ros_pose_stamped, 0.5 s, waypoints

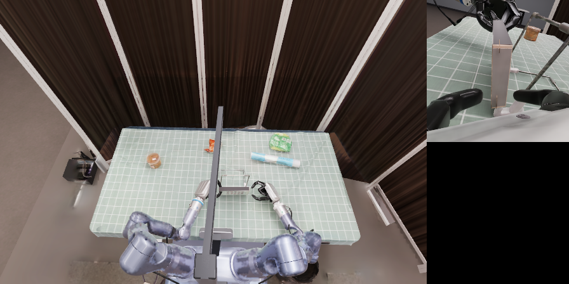R 384 -185 68, 3 97 -22, 98 1 21, 34, tips 4 99 112, -6 128 137, -12 84 79, -28 86 69, -45 90 61. L 373 -16 97, 11 -91 -41, 99 5 16, 16, tips -7 98 110, 11 118 140, 15 85 84, 32 86 77, 52 89 73. Camera -123 -15 1269, 56 4 -82, 5 -100 -2
right_pose: {position: {x: 0.3838, y: -0.1852, z: 0.0675}, orientation: {x: -0.499, y: -0.601, z: -0.494, w: 0.382}}
right_gripper: {position: 0.0335}
right_thumb: {thumb_x: 0.0042, thumb_y: 0.0987, thumb_z: 0.1121}
right_index: {index_x: -0.0063, index_y: 0.1282, index_z: 0.1370}
right_middle: {middle_x: -0.0116, middle_y: 0.0840, middle_z: 0.0789}
right_ring: {ring_x: -0.0275, ring_y: 0.0858, ring_z: 0.0693}
right_little: {little_x: -0.0447, little_y: 0.0897, little_z: 0.0609}
left_pose: {position: {x: 0.3734, y: -0.0157, z: 0.0968}, orientation: {x: 0.608, y: 0.577, z: -0.323, w: 0.439}}
left_gripper: {position: 0.0164}
left_thumb: {thumb_x: -0.0067, thumb_y: 0.0981, thumb_z: 0.1099}
left_index: {index_x: 0.0112, index_y: 0.1178, index_z: 0.1402}
left_middle: {middle_x: 0.0154, middle_y: 0.0847, middle_z: 0.0835}
left_ring: {ring_x: 0.0320, ring_y: 0.0856, ring_z: 0.0773}
left_little: {little_x: 0.0515, little_y: 0.0889, little_z: 0.0735}

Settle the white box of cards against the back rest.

right_pose: {position: {x: 0.3877, y: -0.2280, z: 0.0952}, orientation: {x: -0.500, y: -0.602, z: -0.495, w: 0.377}}
right_gripper: {position: 0.0412}
left_pose: {position: {x: 0.3864, y: -0.0123, z: 0.0991}, orientation: {x: 0.582, y: 0.596, z: -0.372, w: 0.411}}
left_gripper: {position: 0.0000}
left_index: {index_x: 0.0112, index_y: 0.1182, index_z: 0.1403}
